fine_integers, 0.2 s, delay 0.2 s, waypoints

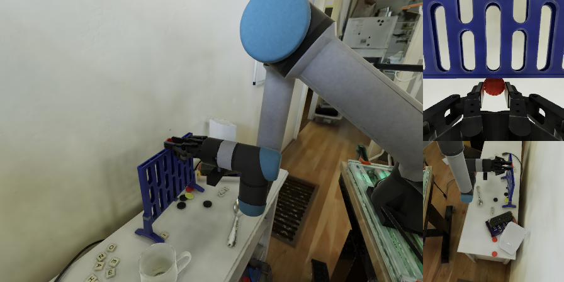R 621 74 263, 100 -7 -1, 7 100 0, 30. Camera 323 548 525, 32 -85 -42, -93 -36 1
62059,7441,26339,592,15842,-566,2965

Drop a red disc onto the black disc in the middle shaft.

61984,7373,25983,580,15822,-586,7
